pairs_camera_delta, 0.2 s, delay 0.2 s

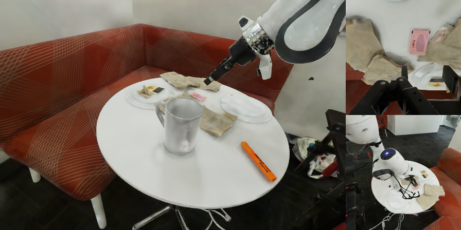R 134 -131 606, -57 46 68, -46 50 -73, 54. Camera 341, 8 -79 -60

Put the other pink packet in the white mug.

position x=-13 y=+47 z=+38 rotation rx=-0.1 ry=+0.7 rz=+0.8 grip=-1
